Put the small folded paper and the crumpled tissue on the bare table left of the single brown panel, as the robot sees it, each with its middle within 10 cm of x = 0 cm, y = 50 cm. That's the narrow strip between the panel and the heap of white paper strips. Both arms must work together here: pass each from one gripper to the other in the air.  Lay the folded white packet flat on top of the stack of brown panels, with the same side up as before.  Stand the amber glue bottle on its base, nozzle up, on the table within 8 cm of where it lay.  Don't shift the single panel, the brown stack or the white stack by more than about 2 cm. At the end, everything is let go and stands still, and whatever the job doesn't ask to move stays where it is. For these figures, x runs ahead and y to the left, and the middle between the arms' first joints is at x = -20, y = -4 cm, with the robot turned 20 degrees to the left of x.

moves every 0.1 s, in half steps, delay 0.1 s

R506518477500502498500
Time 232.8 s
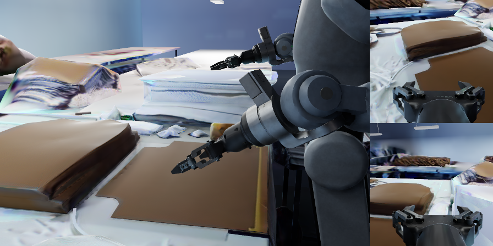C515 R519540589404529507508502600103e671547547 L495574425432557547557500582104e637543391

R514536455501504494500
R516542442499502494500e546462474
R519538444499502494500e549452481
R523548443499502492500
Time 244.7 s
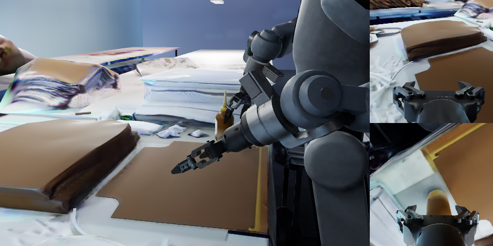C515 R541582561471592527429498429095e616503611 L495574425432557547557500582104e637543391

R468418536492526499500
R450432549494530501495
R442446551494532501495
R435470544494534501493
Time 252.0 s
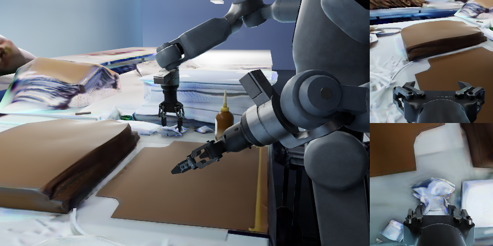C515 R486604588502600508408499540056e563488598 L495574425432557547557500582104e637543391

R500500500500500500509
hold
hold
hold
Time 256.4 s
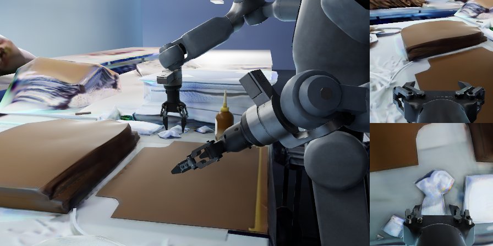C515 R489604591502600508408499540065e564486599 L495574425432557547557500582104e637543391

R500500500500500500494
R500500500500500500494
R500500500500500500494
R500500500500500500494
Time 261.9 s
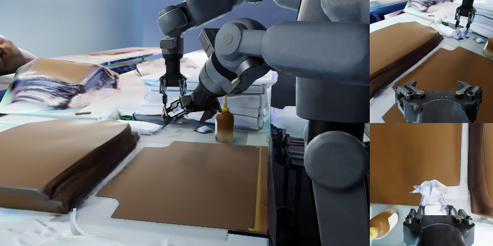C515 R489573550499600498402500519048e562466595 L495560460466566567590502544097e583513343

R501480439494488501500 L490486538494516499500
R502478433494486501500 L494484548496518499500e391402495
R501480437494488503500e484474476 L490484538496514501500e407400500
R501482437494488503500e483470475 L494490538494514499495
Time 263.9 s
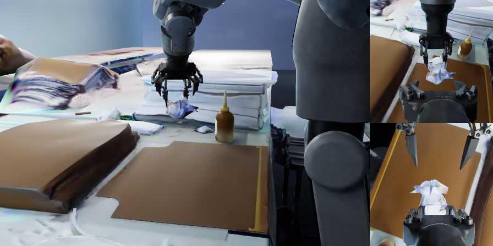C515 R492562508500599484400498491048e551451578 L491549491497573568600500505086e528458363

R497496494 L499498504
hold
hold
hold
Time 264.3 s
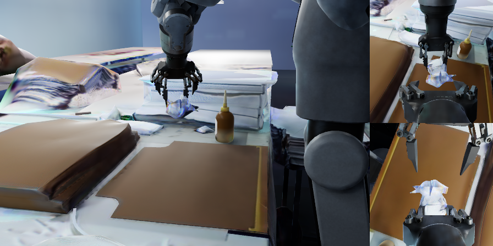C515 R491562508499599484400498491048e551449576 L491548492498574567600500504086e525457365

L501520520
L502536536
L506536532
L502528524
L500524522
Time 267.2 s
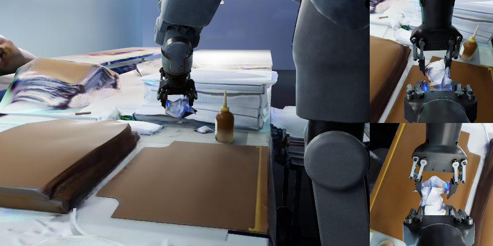C515 R491562507499599484400498491048e551449576 L492561504498573568600499504063e513458378

L500500500500500500494
L502500502500500500494
L502500502500500500494
L502500500500500500494
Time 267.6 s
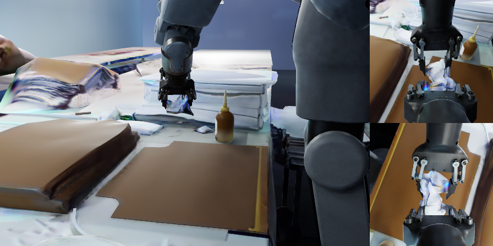C515 R491562507499599484400498491047e551449576 L492561504498573568600500504058e513458378

L502500500500500500494
L500500500500500500494
L500500500500500500494
R500500500500498500507 L500500500500500500495
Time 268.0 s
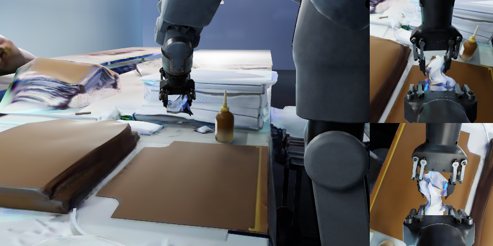C515 R491562507499599484400498491046e551449576 L492561504498573568600500504054e513458378

L500500500500500500495
L500500500500500500507
hold
hold
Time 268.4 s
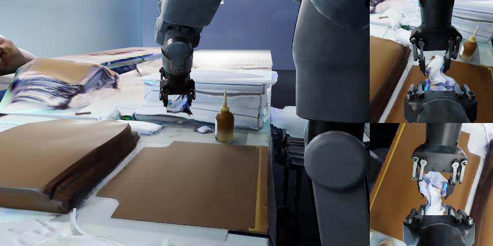C515 R491562507499599484401498490045e551449576 L492561504498573568600500504053e513458378

hold
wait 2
R500500500500500500523
R500500500500500500523
R500500500500500500516
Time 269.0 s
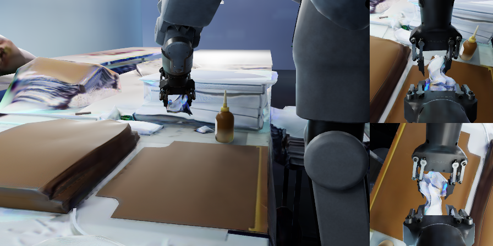C515 R491562507499599484401498490062e551449576 L492561504498573568600499504053e513458378

R500500500500500500505
L500500500500500500506
hold
hold
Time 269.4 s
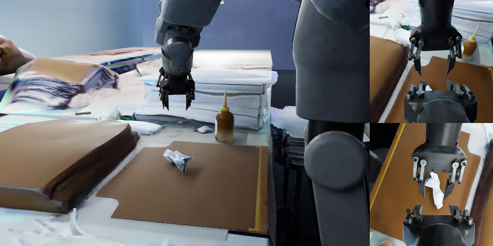C515 R491562507499599484401498490066e551449576 L492561504498573568600499504049e513458378

L500500500500500500506
hold
hold
L500500500500500500506
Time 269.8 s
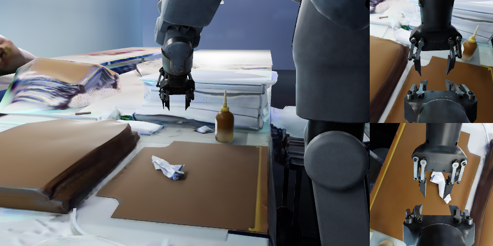C515 R491562507499599484401498490066e551449576 L492561504498573568600499504045e513458378

hold
hold
L500500500500500500506
hold
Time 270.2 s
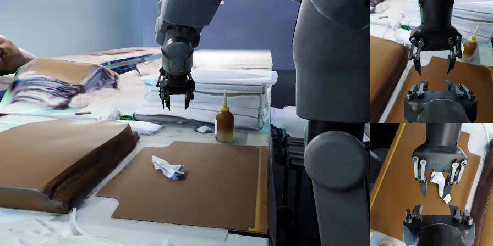C515 R491562507499599484401498490066e551449576 L492561504498573568600499504041e513458378

hold
L500500500500500500506
hold
hold
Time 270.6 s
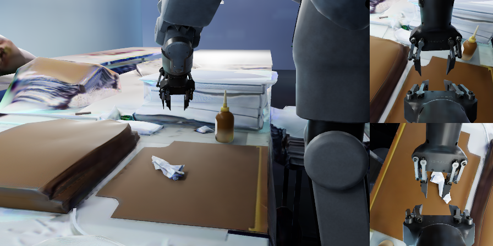C515 R491562507499599484401498490066e551449576 L492561504498573568600499504037e513458378

L500500500500500500506
hold
hold
L500500500500500500506
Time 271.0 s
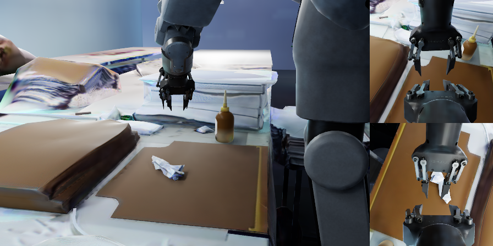C515 R491562507499599484401498490066e551449576 L492561504498573568600499504033e513458378

hold
hold
L500500500500500500506
hold
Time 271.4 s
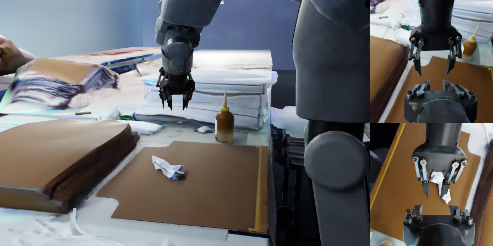C515 R491562507499599484401498490066e551449576 L492561504498573568600499504030e513458378

hold
L500500500500500500506
hold
hold
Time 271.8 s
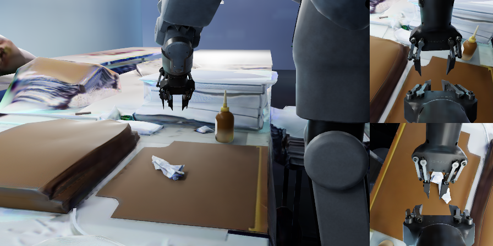C515 R491562507499599484401498490066e551449576 L492561504498573568600499504026e513458378

L500500500500500500506
hold
hold
L500500500500500500506
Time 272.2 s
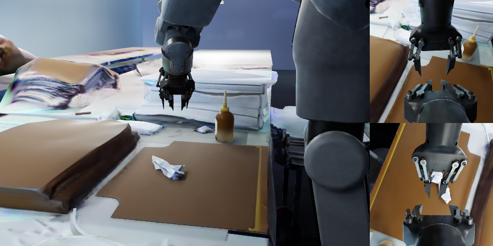C515 R491562507499599484401498490066e551449576 L492561504498573568600499504022e513458378

hold
hold
L500500500500500500506
hold
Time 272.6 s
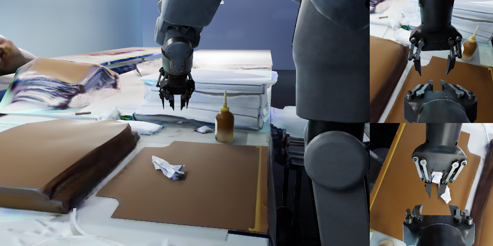C515 R491562507499599484401498490066e551449576 L492561504498573568600499504018e513458378

hold
L500500500500500500506
hold
R501478504
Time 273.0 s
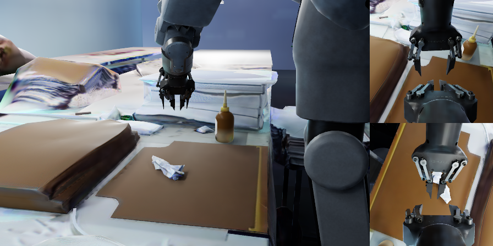C515 R491562507499599484401498490066e551448576 L492561504498573568600499504014e513458378

R499454508 L500500500500500500506
R496434511
R496426511
R497452507 L500500500500500500506
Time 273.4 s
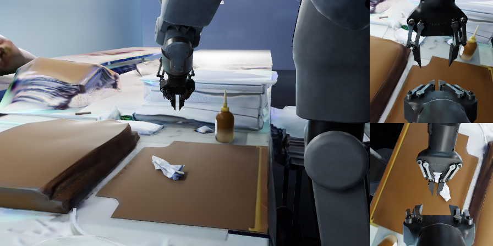C515 R492552509500599485401498490066e554444576 L492561504498573568600499504010e514458377

R500474522500502502500 L499504470500498500500
R509484539500504500500e530476509 L496508440500494500500
R505484538e527474505 L497508446500494500506
R507500537504510499500 L493510448502486502500
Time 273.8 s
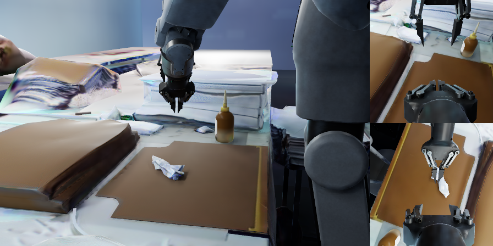C515 R492546515499599485400497491066e559440577 L491563496496573568600500506006e519460370

R514514542506516497500 L483512440505478503500
R511512530504512497500 L492512455502484500506
R511512530502512498500 L493510459502484502500
R513516540504516497500e514486500 L482512442505478503500
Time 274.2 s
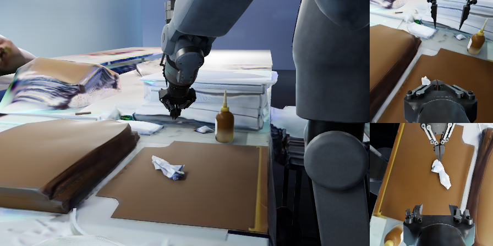C515 R494548521499599488400499500066e562438579 L488564486485571568598502519002e527466360

R512514532504512497500e510480490 L492514455502484500506
R510514533506512497500 L487510460502482502500
R513520540505516495500 L478512445505476503500e574570446
R511516530504512497500 L490514457504482501506e558558459
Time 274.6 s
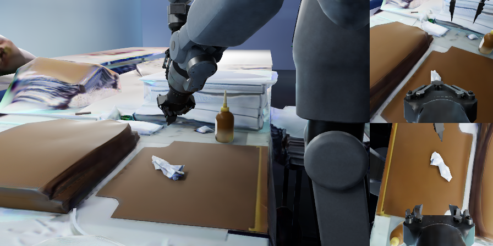C515 R496551529500600492401501511066e564436578 L485567475474570567594503534000e539475351

R511518530504512497500e506484489 L489510459504482501500
R517526540505518495500e503480483 L480512445505476503500
R512518534506514497500 L487512460502480502500
R512520532506512497500 L487510462504480501500
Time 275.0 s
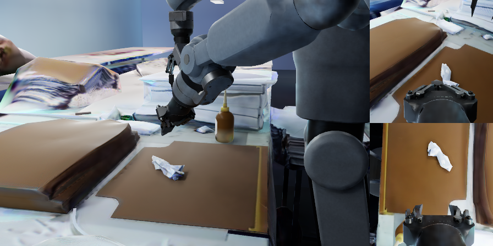C515 R498555536502600494402503521066e565434577 L482570465464568564588503547000e554489343

R515526542508518497500e500486486 L480512445505476503500
R514520532504514497500e498478476 L487512460504482501500
R512518534506512497500 L485508462505482503500e548526496
R514524544508518497500 L478512443503474506500e562528497
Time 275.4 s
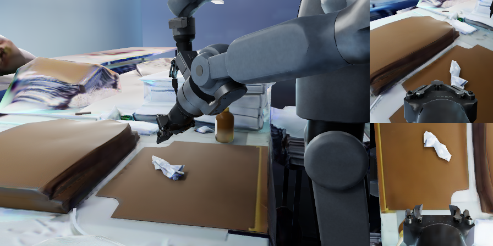C515 R500559543503600498405503531066e565432575 L478572457453565560581504559000e567500341

R514522534506512497500 L488516455502482500500
R514522532503512495500e492486475 L489512459504482501500
R516528544505518495500e488482468 L477514441505474503500
R511520541508514497500 L488516455502480502500e533506500
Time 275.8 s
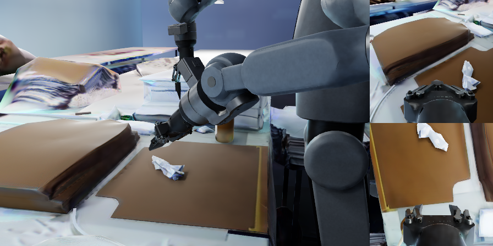C515 R503564551506600501409505542066e564431573 L475575446443563553570503571000e576505341

R511518537506514497500 L484512454502480502500e526500499
R514526542508518497500e487496482 L479518441502476502500
R514522534506514497500e485490470 L486516454502482502500
R512520536506512497500 L486518454502482502500
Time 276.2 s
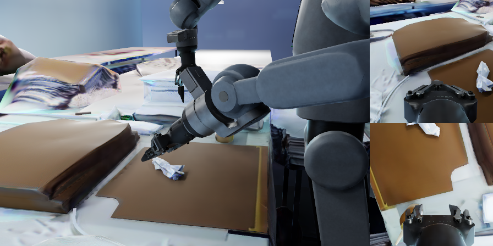C515 R506568558509600505414505551066e561430570 L471577437435561546560503580000e584507341

R512524545508518497500 L481522438503476504500
R512522534506514497500e485502484 L487522451502482502500
R514522532504512497500e484500480 L490526455502482500500
R514524546508516497500 L484530442502478502500
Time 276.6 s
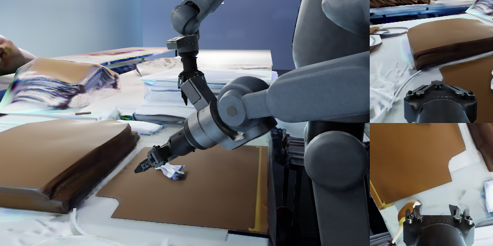C515 R507572565511599507420504559066e559431567 L468580428428558538549502587000e589510342

R511520537506514497500 L488526453502484502500
R514524534506514497500 L487528451502484502500
R517530548508520497500e480514489 L482534442502480502500
R514522534503514495500e478506479 L491530459500486500500
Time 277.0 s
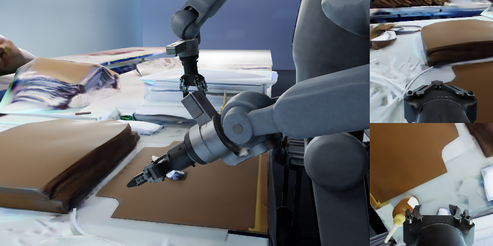C515 R510577573514598510428503569066e557432567 L465586418423556530537501593000e592513344

R511520537506512497500 L491530463500490500500
R514526546508518497500 L486536456502486502500
R516522534505514495500 L491530463502488500500e512522510
R511520529504512497500e482512489 L495530470500492500500e510520508
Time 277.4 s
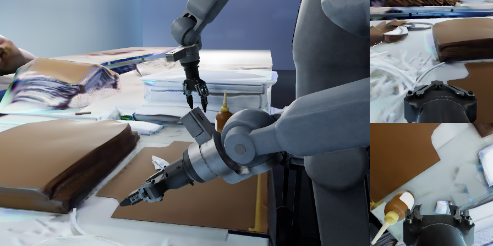C515 R513581581518598513434502575066e553435565 L463591411421556524530500596000e593516345

R510520533504514499500e482512489 L491532471500494502500
R515522538506512497500 L494538468502492500500
R508514521504508497500 L496524478
R507512517504506497500 L498516490
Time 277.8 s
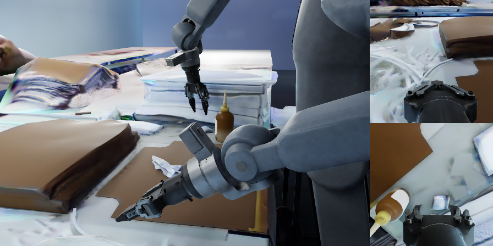C515 R514584586520597514440501580066e551437565 L462596407419555522526500597000e594518346

R507512519504508497500 L497514496
R507512519502508498500 L500514498
R505510515 L500512498
R506510513502506500500 L500510498
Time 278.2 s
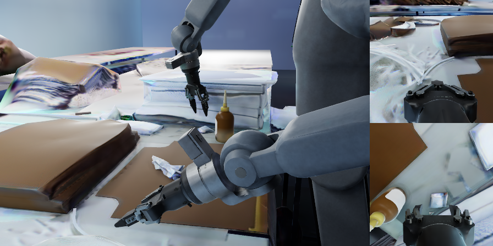C515 R515586589521597515444500583066e549440565 L461598406419555522526500597000e593520346

R508510511502506500500e493506493 L500510498
R508508511502506498500e491506494 L500510498
R506508513 L500510498
R503506508 L501508496
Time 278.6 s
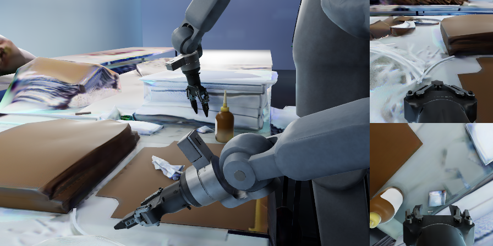C515 R515587591522596516447499584066e548440565 L461600406419555522526500597000e593520346

R505504503 L502506498
R502502502 L502504498
R504502501 L502504498
R504504501 L502504498
R502504502 L502504498
hold
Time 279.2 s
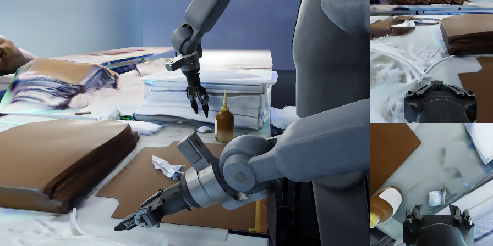C515 R516588592523596515447499585066e548441565 L461600406419555522526500597000e593520347

hold
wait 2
R489490473500494500500 L502484502500500500514
R477478449498488500500 L503468504500500500512
R472476446498486500500 L503466508500500500509
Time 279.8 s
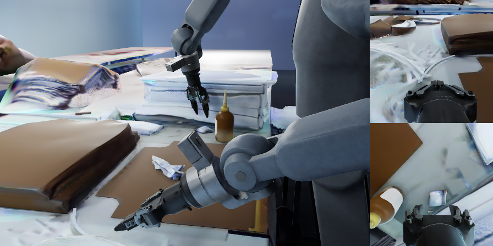C515 R514586587522596516444500583066e548440563 L461598406419555521525499597010e594520346

R476486445498480502500 L504466510498502500515
R481492436498474500500 L506464511498504500513
R486494444496478501500 L504470510500504500509
R484496446496476501500 L504476513500508500511
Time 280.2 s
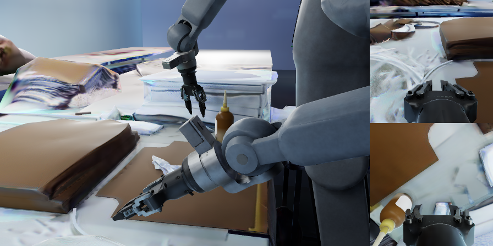C515 R510584578519597517433500575066e547437558 L462592407420555522526500596022e595517346

R485496438496472501500 L507474515500510500510
R486498442496476501500e501496496 L506478511498508500507
R488498445498476500500e503498504 L506478513498510500507
R485498436496472501500 L507476515500512498506
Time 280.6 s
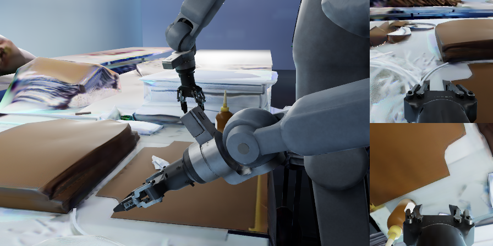C515 R507584566515597518420501560066e546436554 L464588409421556527533500595034e596514345

R488498443496476501500 L504480511500510498500
R486498446496476501500 L506478511498510500506
R483498436496472501500e496506503 L508474513498510500505e510492500
R488498443498476500500e498508513 L506478511498508500500e508496501
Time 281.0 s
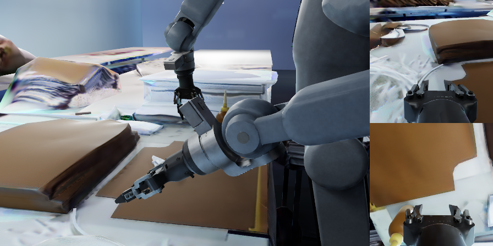C515 R503583554511598519409502542066e545436552 L465583412424556532539501592041e597511344

R490500443496478499500 L506478511500508500507
R487500435496472499500 L509476515500510498506
R486500444496476501500e494508501 L506480511500508500500
R488498445496476501500e496512511 L506480513498510500506
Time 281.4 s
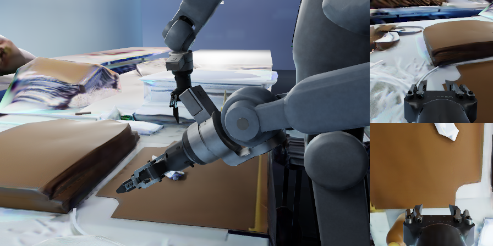C515 R500583543507598518403502526066e544437551 L466579414426557536545501589047e598510344

R489500435494472501500 L509478515498514498506
R490500441496478501500 L506480513498510500500
R490500445498476498500e490516500 L506482511498510500506
R485500436496470501500e487522506 L509480517500514498505
